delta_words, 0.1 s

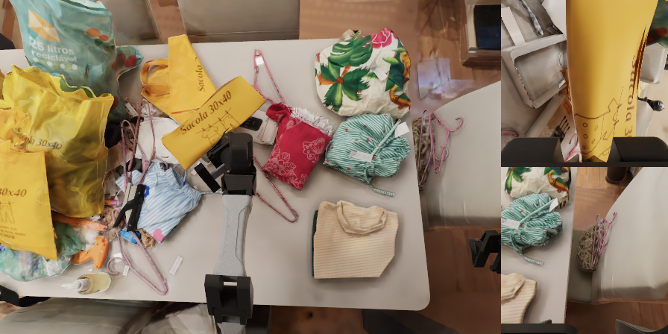R 491 834 10, 0 70 71, 100 -1 1, 74. L -138 917 331, -50 58 64, -35 -82 46, 11. Camera 1057, -8 97 24, 100 8 0

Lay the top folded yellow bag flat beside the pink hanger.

R right 0 L right 17 up 52 near 34 tipnear 1 cw 3 tipright 1 close 11
